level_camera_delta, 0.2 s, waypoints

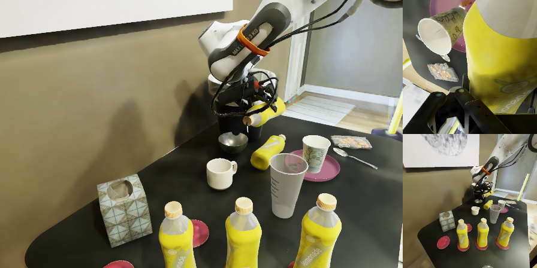R 209 352 825, 59 80 11, -73 47 50, 61. Camera 564, -2 46 89, 100 5 0

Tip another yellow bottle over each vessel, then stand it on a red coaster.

R536487496488482501460
